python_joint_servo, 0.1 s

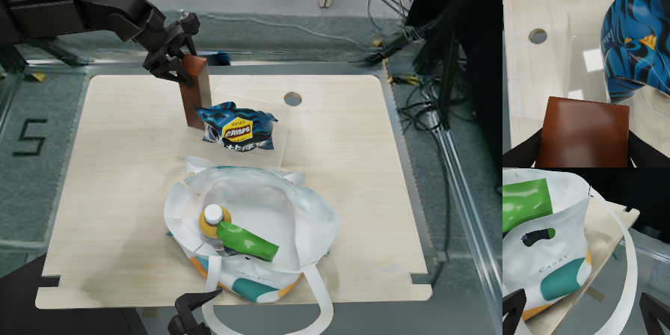R joints 2 6 -2 -112 -6 0 42, 443 -237 103, 93 -1 -36, 0 -100 1, 99. L joints 71 -38 -72 58 75 -27 -47, 633 213 177, 44 -48 -76, -71 -70 4, 51. Camera 436 -279 747, 27 37 -89, 83 -56 3
right.servo_j([0.032, 0.102, -0.039, -1.960, -0.106, 0.005, 0.725])
right.gripper.move(0.099)
left.servo_j([1.243, -0.657, -1.256, 1.011, 1.310, -0.471, -0.826])
left.gripper.move(0.051)

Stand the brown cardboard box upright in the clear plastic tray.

left.servo_j([1.236, -0.639, -1.265, 1.008, 1.298, -0.475, -0.819])
left.gripper.move(0.041)
